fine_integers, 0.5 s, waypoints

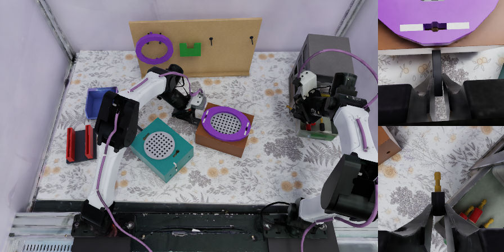R 343 -334 160, 58 38 -72, 60 -79 6, 15. L 386 18 46, -25 -70 -67, -94 34 0, 10. Camera -173 12 972, 50 2 -87, 1 -100 -2
34265,-33431,15983,-26012,-9124,-10730,1537,38554,1800,4596,13719,-19484,6133,992

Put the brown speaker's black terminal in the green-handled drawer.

35248,-42445,16836,-28684,1160,-13968,0,38449,1576,4621,13635,-19504,6112,0
